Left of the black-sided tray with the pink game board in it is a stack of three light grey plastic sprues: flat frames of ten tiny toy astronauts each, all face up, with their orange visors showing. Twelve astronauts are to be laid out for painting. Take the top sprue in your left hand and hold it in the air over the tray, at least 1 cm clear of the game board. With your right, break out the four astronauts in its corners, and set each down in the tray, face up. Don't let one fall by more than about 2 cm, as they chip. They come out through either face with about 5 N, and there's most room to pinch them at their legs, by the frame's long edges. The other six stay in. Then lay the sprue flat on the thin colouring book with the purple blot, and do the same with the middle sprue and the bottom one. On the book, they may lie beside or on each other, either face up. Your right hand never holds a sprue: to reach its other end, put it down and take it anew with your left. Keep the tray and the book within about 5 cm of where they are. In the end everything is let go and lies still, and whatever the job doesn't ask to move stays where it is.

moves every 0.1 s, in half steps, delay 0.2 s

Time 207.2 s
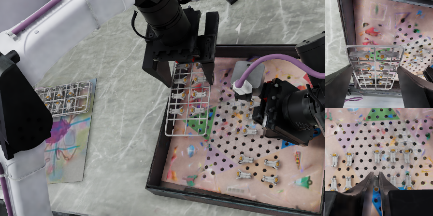C555 R472673322419555521528505596011 L434659346502600498600498506076

R504504501 L337488466510350491490
R506504501 L338492468512346491490
R506504501 L338496468510346491490
R506504501 L336508468511348493490
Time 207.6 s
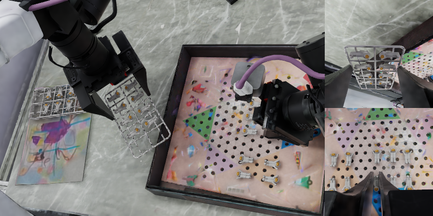C555 R472673323419555521528504596011 L404657339502600503571496570076

R504504501 L335518466509352494490
R504502501 L354544468505368495490
L370564472504382493490
L403576483504408493490
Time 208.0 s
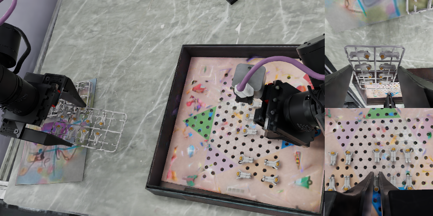C555 R473673322419555521527503596011 L379658333499600509512492599076

L425576489505428495490
L458564504509454496490
L479558513509472496490
L497550511503484495490
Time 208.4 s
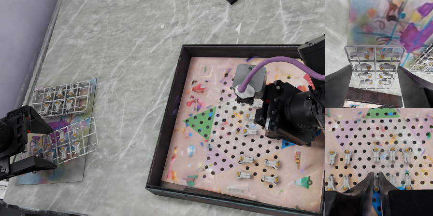C555 R473673323419555521527502596011 L363670329496600508470491595076

L506546507496488493490
L509534502494492491490
L510528500494492491490
L511520495494494491490
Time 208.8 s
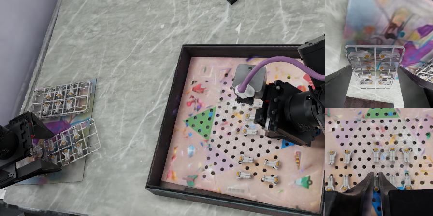C555 R473673323419555521527502596011 L362675330496600507467492594076

L513516495496494493490
L513512495496494493490
L513510495498494492490
L513510495496494493490
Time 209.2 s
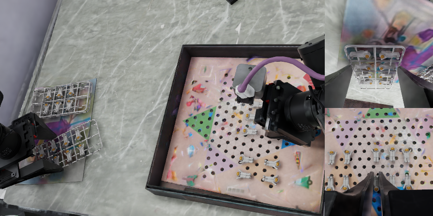C555 R473673323419555521527502596011 L362676330496600507467493594076

L513510493496494493490
L511510493496494493490
L509508494499496494490
L506504499
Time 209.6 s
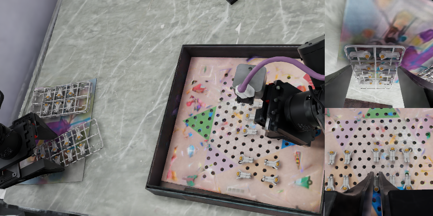C555 R473673323419555521527502596011 L363677330498600505465494594076

hold
hold
hold
hold
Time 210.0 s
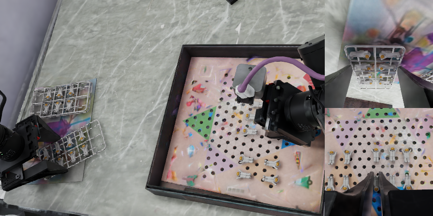C555 R473673323419555521527502596011 L364677329500600505464495593076

hold
R500500500500500500514 L498500500500500502514
R500500500500500500509 L498500499500500502512
R500500500500500500508 L498500499500500502512
L500500498
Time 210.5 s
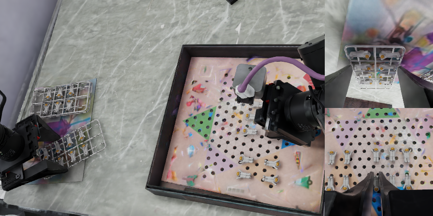C555 R473673323419555521527502596020 L363677329500600506464495593086

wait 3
R500492502502500501500 L497490503503500503500
R499484502505500503500 L497482505507500504500
R497472505509500504500 L496470509512500505500
R498462509511500503500 L494462510514500507500
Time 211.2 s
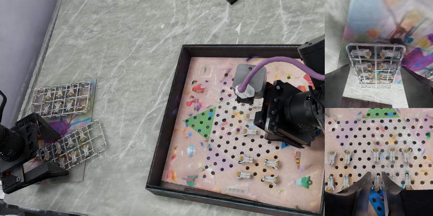C555 R473673323419555521527502596020 L363677329499600506464494593087

R497448511511500503500 L497464505510504506500
R496444509509500504500 L500468500503508503500
R498448507505500503500 L506474499498532500500
R498452507 L509474504496554501500
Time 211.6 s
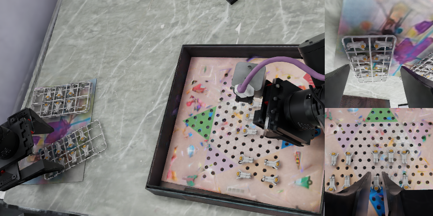C555 R473669323418553524527498596020 L363672330497599513465487593087

R498458507 L515476511496596501500
R498462509 L524482513494628501500
R498470507 L533490510492656502500
R498474509 L539492507492672502500
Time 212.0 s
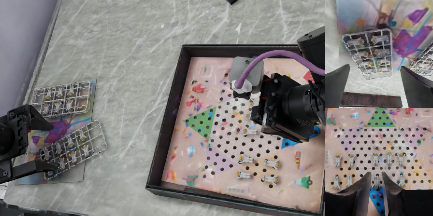C555 R473665323418553524527498596020 L364670331499599512493488599087

R498476509 L535492508492680502500
R496476509 L533492508495682503500
R497474511 L529492509495684505500
R497474511 L527494510497684505500
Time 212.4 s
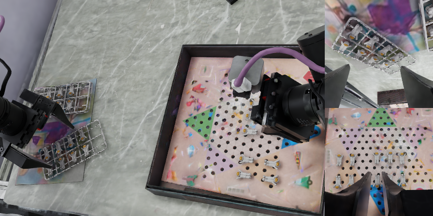C555 R473665322419553523527499596020 L370670332505600505574493567087

R496476509 L526494512499684506500
R497484505 L522498515500682508500
R498496499 L521500519502682508500
L520504522504680507500
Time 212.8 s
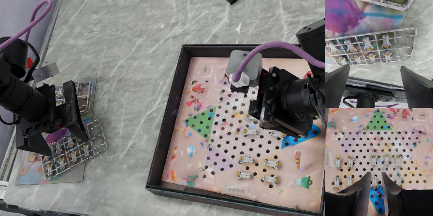C555 R473662324418552525527497596020 L375670332505600499599495488087

L518510524505666505500
L517514520507652504500
L515514519509620502500
L514510523510594500500
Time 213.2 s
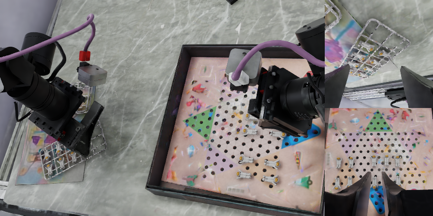C555 R472662324418552524527498596020 L378672332501600496570496428087

L512506524508562498500
L511506520506538499500
L512504516503524497500
L513502509501516498500
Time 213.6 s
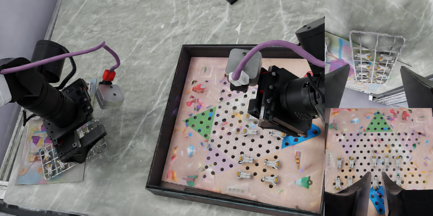C555 R472662324418552524527498596020 L378674334500600499541499409087

L512502507501512498500
L512502505501510498500
L512502505501510498500
L509502504500508498500
